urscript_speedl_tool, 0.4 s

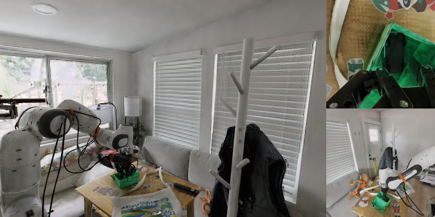R -231 584 1027, -5 100 2, -91 -6 41, 39. Camera 623, 0 13 99, 100 -2 0

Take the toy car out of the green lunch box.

speedl(in_tool([-0.001, -0.001, 0.021, 0.00, 0.00, 0.00]), a=5)
rq_move(144)
